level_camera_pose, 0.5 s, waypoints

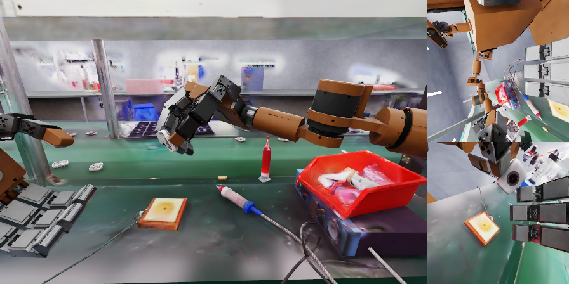R -89 156 429, -45 69 -57, 24 -52 -82, 37, tips -133 -52 132, -145 -104 130, -110 -122 127, -88 -147 114. L -238 142 287, 94 -32 -11, 22 83 -52, 68, tips -131 54 134, -162 133 129, -136 159 128, -111 184 116. Base. Camera 364, 0 35 94, 100 0 0
R478539357455569443524448418037t500500500i500500500m500500500r500500500 L440535322594468489522583448068t500500500i500500500m500500500r500500500 B500500500

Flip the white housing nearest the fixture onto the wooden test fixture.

R471558365488595472500472404035t500501501 L441535322594468489522583448068
